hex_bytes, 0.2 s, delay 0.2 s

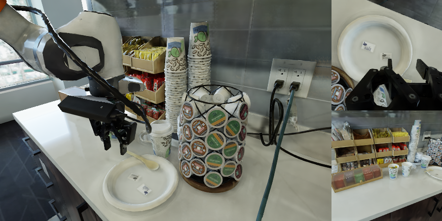R -158 327 454, -5 100 -1, -92 -4 40, 53. Camera 453, -2 42 91, 100 4 0

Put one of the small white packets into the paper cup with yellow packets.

7D87BA88C800800800677
